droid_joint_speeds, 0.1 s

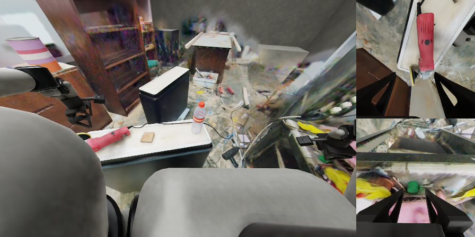R joints -59 91 -82 -82 -8 10 -52, 274 -643 753, -13 -37 -92, 94 -35 1, 51. L joints -76 83 -77 -88 14 23 -69, 401 493 843, 0 0 -100, -86 -51 0, 87. Torso joints 478. Base. Camera 63 61 1202, 70 -1 -71, 0 -100 1

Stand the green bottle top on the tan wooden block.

[0.10, -0.05, 0.00, 0.10, -0.07, -0.12, 0.17, 0.42, 0.00, 0.00, 0.00, 0.00, 0.00, 0.00, 0.00, 0.03, 0.000, 0.000, 0.000, 0.00]
